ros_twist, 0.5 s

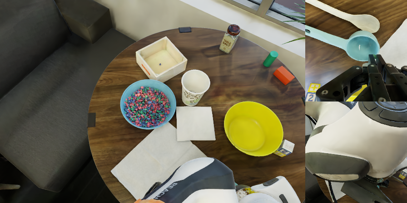R 554 -162 69, 31 16 -94, -40 92 3, 8. Camera 353 -57 742, 35 29 -89, 65 -76 1

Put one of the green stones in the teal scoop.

twist: {linear: {x: -0.001, y: -0.006, z: -0.028}, angular: {x: 0.00, y: 0.00, z: 0.00}}
gripper: {position: 0.000}
